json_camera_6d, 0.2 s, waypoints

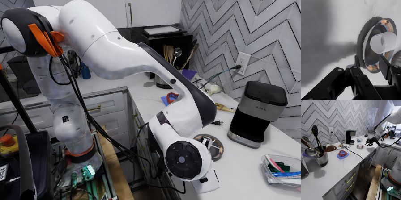R 199 218 578, 39 30 87, 41 -90 13, 37. Camera 572, -2 -82 -57
{"arm": {"position": [0.199, 0.218, 0.578], "rotation": [-0.823, -0.309, 0.477, 0.413, -0.902, 0.127], "gripper": 0.037}}

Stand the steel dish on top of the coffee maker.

{"arm": {"position": [0.207, 0.225, 0.597], "rotation": [-0.823, -0.309, 0.477, 0.413, -0.902, 0.127], "gripper": 0.024}}
